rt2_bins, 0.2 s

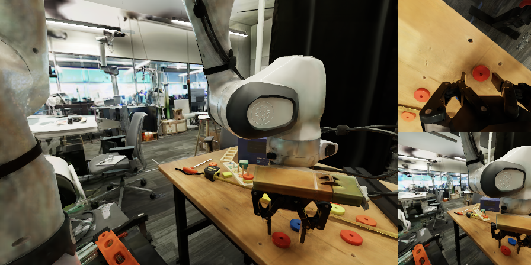R 399 -176 24, 1 0 -100, -44 90 -1, 53. Camera 57 -307 315, 64 74 -21, 76 -65 -3

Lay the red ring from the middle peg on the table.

0 128 128 165 128 128 128 91
